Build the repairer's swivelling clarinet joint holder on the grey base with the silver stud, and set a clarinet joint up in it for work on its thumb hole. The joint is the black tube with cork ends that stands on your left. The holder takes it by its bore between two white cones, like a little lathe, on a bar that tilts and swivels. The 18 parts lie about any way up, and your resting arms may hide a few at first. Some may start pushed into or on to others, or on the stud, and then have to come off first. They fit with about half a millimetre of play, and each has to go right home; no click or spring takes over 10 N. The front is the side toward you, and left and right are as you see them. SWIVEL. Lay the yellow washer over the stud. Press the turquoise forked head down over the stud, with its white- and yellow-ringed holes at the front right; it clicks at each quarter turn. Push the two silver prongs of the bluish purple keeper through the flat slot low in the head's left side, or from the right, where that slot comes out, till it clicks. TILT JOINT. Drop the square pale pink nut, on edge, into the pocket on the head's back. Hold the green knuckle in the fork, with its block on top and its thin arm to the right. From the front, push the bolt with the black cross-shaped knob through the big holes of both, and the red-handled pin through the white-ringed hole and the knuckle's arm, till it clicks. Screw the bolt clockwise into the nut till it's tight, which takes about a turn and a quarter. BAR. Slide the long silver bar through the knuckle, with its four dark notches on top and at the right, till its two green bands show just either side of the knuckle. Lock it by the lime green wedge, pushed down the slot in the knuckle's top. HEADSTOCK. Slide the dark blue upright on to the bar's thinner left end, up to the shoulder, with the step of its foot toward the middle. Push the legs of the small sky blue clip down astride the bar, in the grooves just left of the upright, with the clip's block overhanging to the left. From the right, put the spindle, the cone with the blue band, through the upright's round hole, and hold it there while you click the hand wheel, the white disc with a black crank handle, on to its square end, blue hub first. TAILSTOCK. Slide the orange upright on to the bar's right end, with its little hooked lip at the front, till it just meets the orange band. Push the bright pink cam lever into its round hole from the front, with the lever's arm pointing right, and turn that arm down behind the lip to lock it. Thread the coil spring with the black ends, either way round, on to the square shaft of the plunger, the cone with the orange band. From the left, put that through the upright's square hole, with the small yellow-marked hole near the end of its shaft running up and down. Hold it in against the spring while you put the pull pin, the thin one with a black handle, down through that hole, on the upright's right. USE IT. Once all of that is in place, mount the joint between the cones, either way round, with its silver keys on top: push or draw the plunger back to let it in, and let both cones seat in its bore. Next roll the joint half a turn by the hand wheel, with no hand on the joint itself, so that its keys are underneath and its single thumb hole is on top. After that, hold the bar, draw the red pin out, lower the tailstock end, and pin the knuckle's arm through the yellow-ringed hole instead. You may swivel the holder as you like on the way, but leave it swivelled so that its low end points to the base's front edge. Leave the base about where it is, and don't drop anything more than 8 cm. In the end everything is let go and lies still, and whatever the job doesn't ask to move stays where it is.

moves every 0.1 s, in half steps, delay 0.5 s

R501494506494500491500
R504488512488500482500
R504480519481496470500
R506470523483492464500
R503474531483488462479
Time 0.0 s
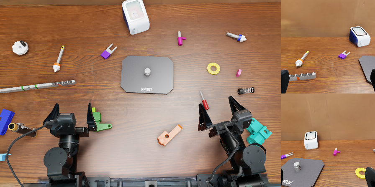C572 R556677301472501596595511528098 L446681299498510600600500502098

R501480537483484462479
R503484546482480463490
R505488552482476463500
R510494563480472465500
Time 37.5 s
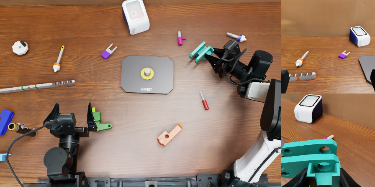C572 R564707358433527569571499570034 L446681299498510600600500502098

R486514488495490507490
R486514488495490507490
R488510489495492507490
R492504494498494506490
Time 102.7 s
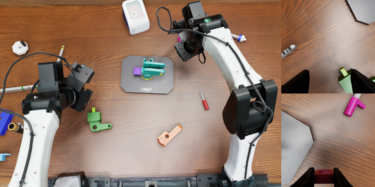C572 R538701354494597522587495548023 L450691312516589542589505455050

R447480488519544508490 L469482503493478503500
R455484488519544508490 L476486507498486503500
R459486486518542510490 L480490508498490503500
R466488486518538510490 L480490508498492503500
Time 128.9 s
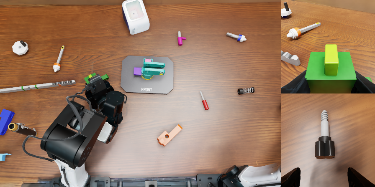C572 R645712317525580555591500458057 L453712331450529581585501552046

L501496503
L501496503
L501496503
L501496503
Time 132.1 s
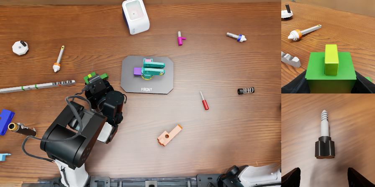C572 R645712317525580555591500458057 L453711331449528582585499553046

hold
L500500500500500500516
L502500501500500500516
L503500499500502500514
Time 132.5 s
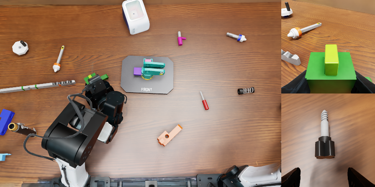C572 R645712317525580555591500458057 L453712330449529581585500553046

L506500499
L507500497
L507500497
L504500498
L504500498
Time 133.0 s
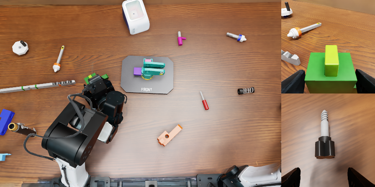C572 R645712317525580555591500458057 L453712331449529581585500553060

L504500498
L506500499
L504500498
hold
L507496490
L514494480
L519488469
L517478458
L518466449505494496500
L520460446503492495500
L521446449506492495500
L519436455510490492500
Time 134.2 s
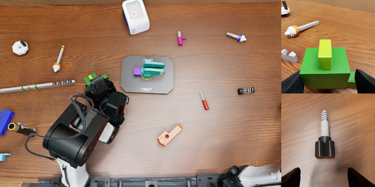C572 R645712317525580555591500458057 L455713330451530582586501551060

L509436465510488485500
L506436477510488478500
L493452493505484467500
L482472502498480460500
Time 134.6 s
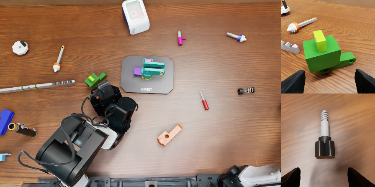C572 R645712317525580555591500458057 L461710323452533581587505549060

L480494508491480453500
L473506511489478449500
L477514509488478446500
L480518508487478448500
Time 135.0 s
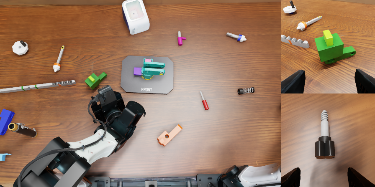C572 R645712317525580555591500458057 L462704315450538578586507551060

L485518504487478448500
L486516503486478449500
L487514498486478449500
L488510499488476450500
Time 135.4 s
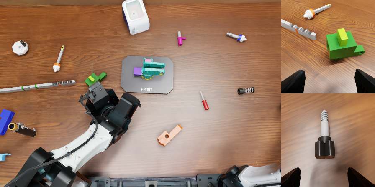C572 R645712317525580555591500458057 L458705315450554568580499560060

L491508499489476449500
L494504498491474450500
L496502495491474450500
L498500496491474450500
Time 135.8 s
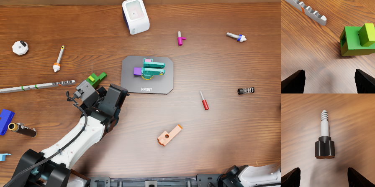C572 R645712317525580555591500458057 L453710314456572554570490570060

L499498497492474451500
L501494496492474451500
L502492494491472453500
L503490495491472453500
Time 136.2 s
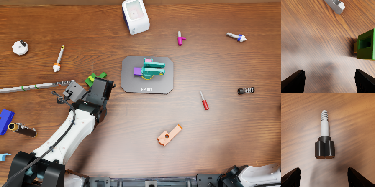C572 R645712317525580555591500458057 L450713312468585541556483581060

L505486496494472452500
L506486495494472452500
L508482496494470452500
L508478498494470452500
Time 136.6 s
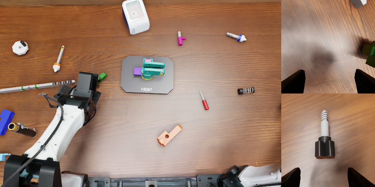C572 R645712317525580555591500458057 L448714310483594531539478589060

L507474500494470452500
L507472500494470452500
L509470501497470452500
L509466504497468452500
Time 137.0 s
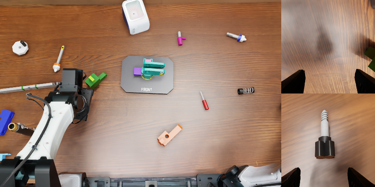C572 R645712317525580555591500458057 L447713308500597524520476595060

L508460503497468452500
L505456506498468450500
L504454508499468451500
L503452509499468451500
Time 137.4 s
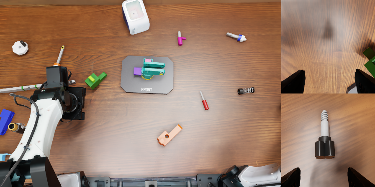C572 R645712317525580555591500458057 L446710307517596521499479598060

L502448511501468452500
L499446516502468451500
L495450528502468451500
L491454538502468451500
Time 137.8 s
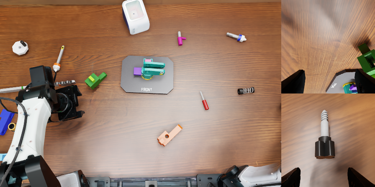C572 R645712317525580555591500458057 L446705306534591523478484596060

L494480554503478461500
L501500559502486472500
L502514557502492482500
L503512548502494487500
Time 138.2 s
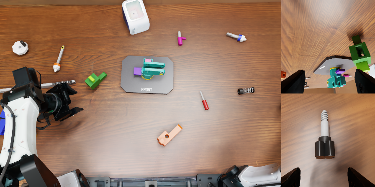C572 R645712317525580555591500458057 L444699307549582529460491591060

L505504539502496489500
L506504533501498491500
L507502529502498494500
L506504526502498494500
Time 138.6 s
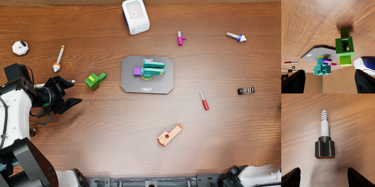C572 R645712317525580555591500458057 L443698314557574535449499586060

L504502522502498494500
L504502522
L504502522
L506502523
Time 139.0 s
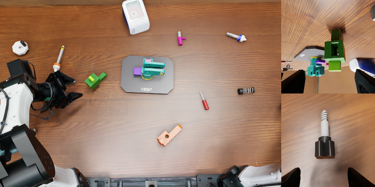C572 R645712317525580555591500458057 L442701320559572536448500585060

L505500518
L504496512
L503492509
L503492509
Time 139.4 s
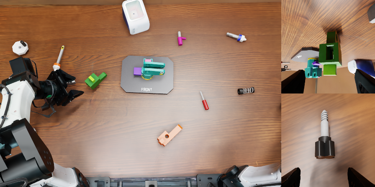C572 R645712317525580555591500458057 L442703322559572536447501585060

L503492509
L503492509
L504494508
L504496505
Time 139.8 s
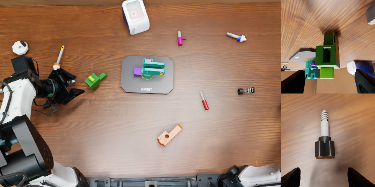C572 R645712317525580555591500458057 L442704324559572536447501585060

hold
hold
hold
hold
L504500501500508510500
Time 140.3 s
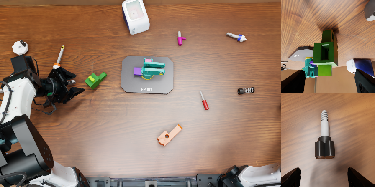C572 R645712317525580555591500458057 L443703325560571537447501585060

L511500502500516517500
L514500500501526530500
L513504495501530537500
L510506492502534543500
L506504492503536546500
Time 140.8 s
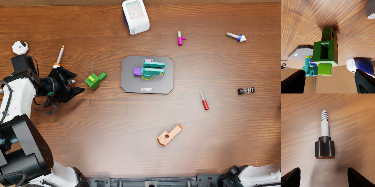C572 R645712317525580555591500458057 L443703325560571537447501585060

L500498493504538547512
L498496492504538547512
L496494492506538548506
L496494492506540548500
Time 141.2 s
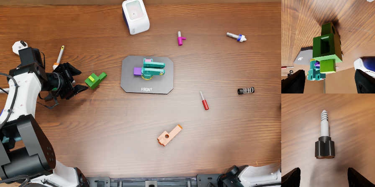C572 R645712317525580555591500458057 L447702327557576531458494591060

L494494491506540548500
L491494492506540548500
L491496492506540548500
L488496492506540548500
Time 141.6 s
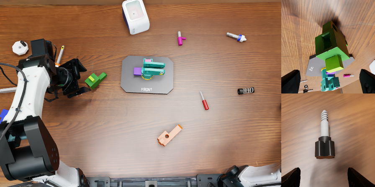C572 R645712317525580555591500458057 L451701327546586522478487597071

L488498492506542548500
L487498494504542547500
L486498495504542547500
L485500497503542548500
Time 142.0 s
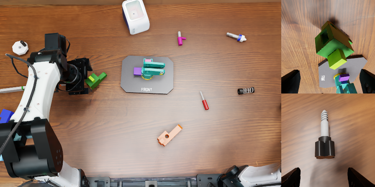C572 R645712317525580555591500458057 L454700326533593516501482598072

L485502497503542548500
L485502497503542548500
L484500499502542550500
L484498499501542549500
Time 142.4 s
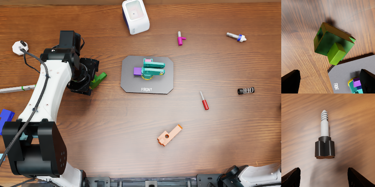C572 R645712317525580555591500458057 L456700326518597514525481595072

L484496501500538546500
L483494503502534543500
L478494500502522533500
L475496497500512524500
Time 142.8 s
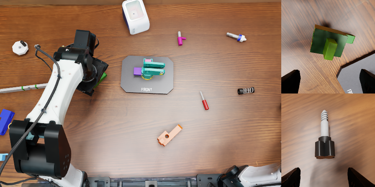C572 R645712317525580555591500458057 L459700326503599515548486587072

L473496496498506518500
L476498496497504515500
L481498496498504513500
L481498496499502512500
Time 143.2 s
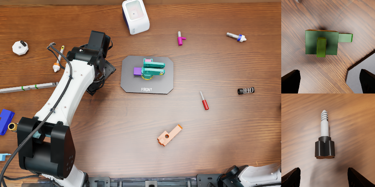C572 R645712317525580555591500458057 L461700327489598517565494576072

L483498496499502509500
L488498497498502506500
L495500497
hold
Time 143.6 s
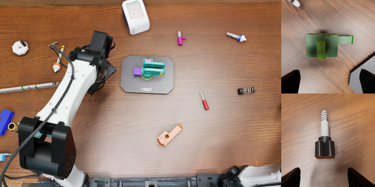C572 R645712317525580555591500458057 L460700327486597518567496574072

hold
hold
hold
L494520501
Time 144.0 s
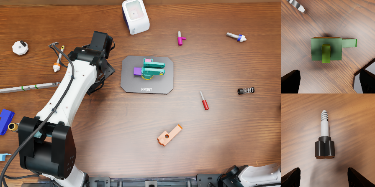C572 R645712317525580555591500458057 L458700327482597518569500573072

L488538504
L484552499
L482550490493498500500
L483546489493496500500
L486542495
L487544494
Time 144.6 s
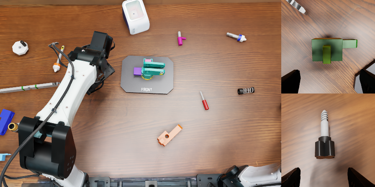C572 R645712317525580555591500458057 L458700328481596519569499572072

L485542490494498498500
L487538491494498498500
L487534491
L488536492
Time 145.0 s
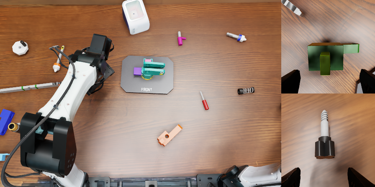C572 R645712317525580555591500458057 L457705329481596520569499572072

L490538490
L491532489
L492528487
L493522488
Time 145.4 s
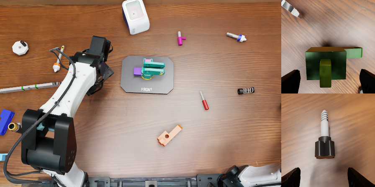C572 R645712317525580555591500458057 L456708329481596520569499572072

L493520488
L493522488
L493520488
L496516492
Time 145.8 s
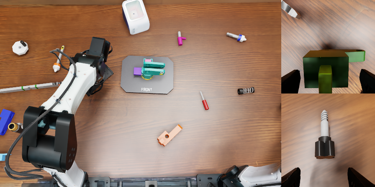C572 R645712317525580555591500458057 L455710330481596519569499572072

L499510494
L501504498
hold
hold
hold
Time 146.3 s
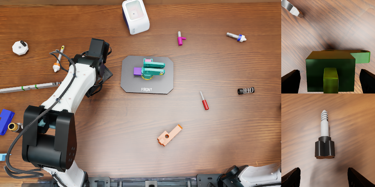C572 R645712317525580555591500458057 L454712329481597518569500573072

L500500500502500501460
L500500500502500501460
L498500499499500502460
L498500499499500502460
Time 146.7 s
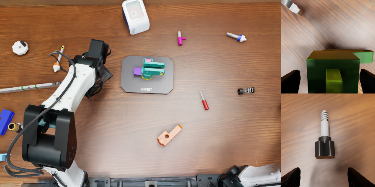C572 R645712317525580555591500458057 L454713328482597517568500573072

L498500499499500502460
L498500499499500502460
hold
hold
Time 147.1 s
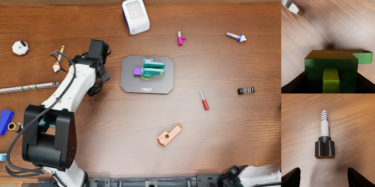C572 R645712317525580555591500458057 L454713328482597517568500573046

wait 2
L500488500
L502476501
L505460503501502498490
L510444510505502496490
L525426531511510495490
L540414547513516495490
L566404560515528493490
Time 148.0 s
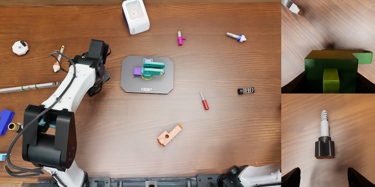C572 R645712317525580555591500458057 L454713328481597516568501573046

L588404563512538493490
L605412560509546494490
L611416554506550495490
L607426542506548495490
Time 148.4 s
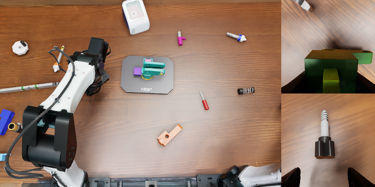C572 R645712317525580555591500458057 L454709326480597512569505572046

L603434534507546493490
L582450522507538493490
L584458519506538492490
L590462513505542493490
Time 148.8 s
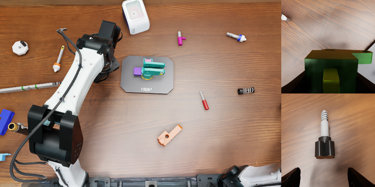C572 R645712317525580555591500458057 L465696334483597517581504558046

L581468512505536493490
L586472505505538493490
L583474503505536493490
L579476505506534492490
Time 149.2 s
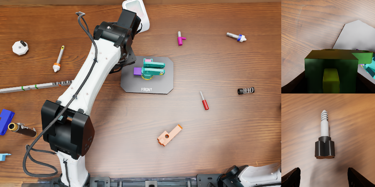C572 R645712317525580555591500458057 L479689338488597520592503539046

L572480501506530492490
L563480500505526493490
L554480498505522493490
L549480499505520493490
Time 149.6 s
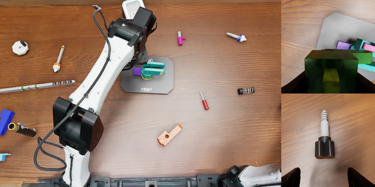C572 R645712317525580555591500458057 L490687339492597521597504522046

L543480501506516492490
L536478500506514492490
L529484500505510493490
L526490501505508493490
